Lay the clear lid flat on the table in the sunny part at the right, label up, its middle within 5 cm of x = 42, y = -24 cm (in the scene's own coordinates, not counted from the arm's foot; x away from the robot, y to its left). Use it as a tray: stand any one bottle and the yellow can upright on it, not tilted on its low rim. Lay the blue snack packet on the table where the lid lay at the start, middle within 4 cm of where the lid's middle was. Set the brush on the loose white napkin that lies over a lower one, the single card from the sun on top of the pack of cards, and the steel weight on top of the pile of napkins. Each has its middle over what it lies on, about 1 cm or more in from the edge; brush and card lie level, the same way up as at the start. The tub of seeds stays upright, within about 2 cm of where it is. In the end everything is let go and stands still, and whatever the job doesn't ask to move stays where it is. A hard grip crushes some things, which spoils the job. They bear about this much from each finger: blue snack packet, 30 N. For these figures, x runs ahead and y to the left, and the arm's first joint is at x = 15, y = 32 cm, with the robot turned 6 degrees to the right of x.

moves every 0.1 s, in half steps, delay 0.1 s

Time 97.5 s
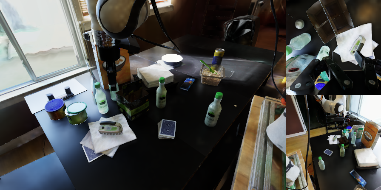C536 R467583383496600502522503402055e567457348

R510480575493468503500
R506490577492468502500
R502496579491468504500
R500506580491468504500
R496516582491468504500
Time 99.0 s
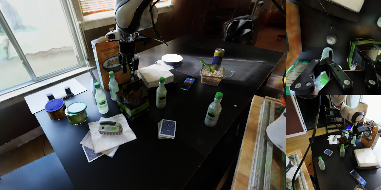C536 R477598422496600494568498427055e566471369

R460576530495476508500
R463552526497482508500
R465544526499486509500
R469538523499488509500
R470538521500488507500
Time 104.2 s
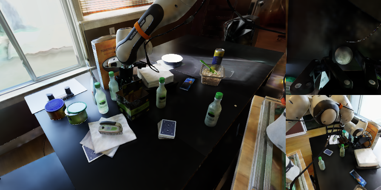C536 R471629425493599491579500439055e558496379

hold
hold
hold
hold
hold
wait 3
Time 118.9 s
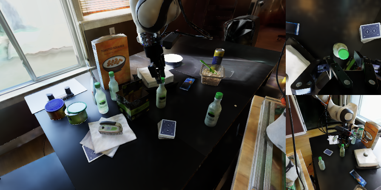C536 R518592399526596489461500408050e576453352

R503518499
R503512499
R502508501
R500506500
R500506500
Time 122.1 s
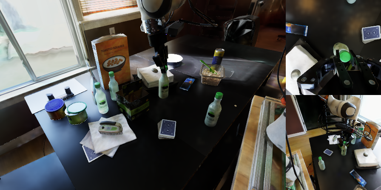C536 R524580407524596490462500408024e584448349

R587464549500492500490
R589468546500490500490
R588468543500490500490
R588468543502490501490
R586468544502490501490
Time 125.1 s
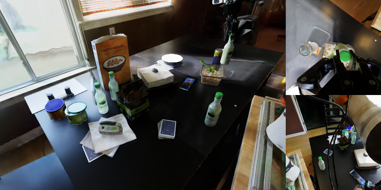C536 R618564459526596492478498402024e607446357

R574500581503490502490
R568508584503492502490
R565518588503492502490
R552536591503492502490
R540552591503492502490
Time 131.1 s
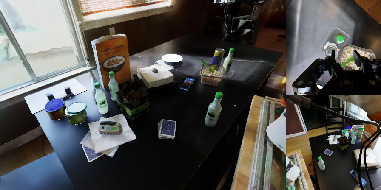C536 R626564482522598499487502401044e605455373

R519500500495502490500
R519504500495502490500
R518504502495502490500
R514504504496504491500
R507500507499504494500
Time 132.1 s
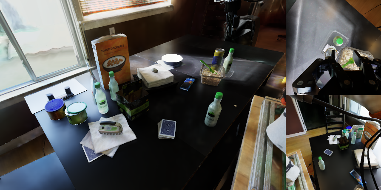C536 R628564483526596496486500401044e604456374

hold
hold
hold
hold
hold
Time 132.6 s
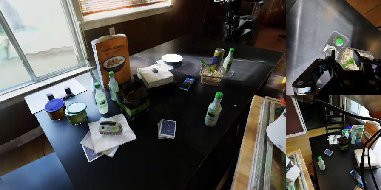C536 R629564483526596496486500401044e604456374

hold
hold
hold
hold
hold
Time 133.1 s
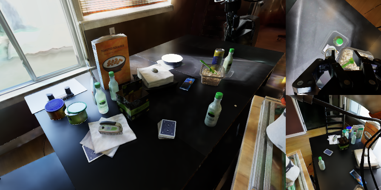C536 R629564483526596496486500401044e604456374

hold
hold
hold
hold
hold
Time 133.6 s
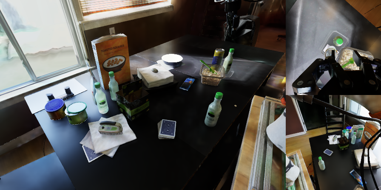C536 R629564483526596496486500401044e604456374

done
